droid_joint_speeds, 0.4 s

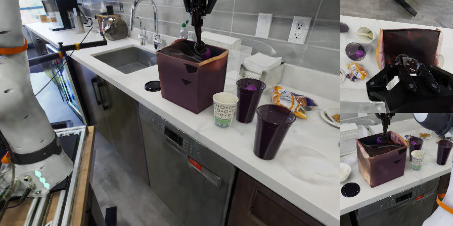R joints 17 13 6 -84 -1 94 -10, 570 232 336, -7 -2 -100, -54 84 2, 27. Camera 300 -537 478, 16 82 -55, 97 -22 -4

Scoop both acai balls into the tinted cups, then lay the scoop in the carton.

[0.01, 0.06, 0.00, -0.04, 0.00, 0.10, 0.01, 1.00]
